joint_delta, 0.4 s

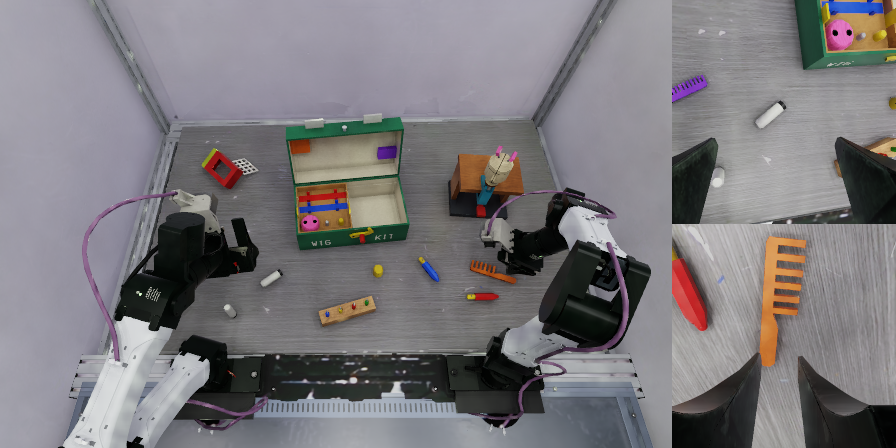R joints -25 89 55 -59 -24 -102, 236 -376 58, 12 40 -91, 97 -25 3, 27. L joints -16 37 49 -49 -2 -20, 204 242 217, 76 -17 -63, -2 -97 24, 87. Camera -159 17 955, 50 2 -87, 0 -100 -2

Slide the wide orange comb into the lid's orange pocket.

R505485442566497577501
